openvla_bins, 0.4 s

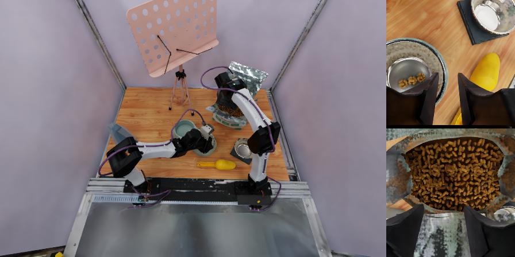R 198 -132 924, 28 -2 96, 88 39 -25, 61. L 97 94 922, 77 -11 63, 58 53 -62, 30. Camera 941, -1 -51 -86

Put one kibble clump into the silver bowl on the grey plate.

134 128 145 128 129 129 182 128 134 138 128 128 128 92
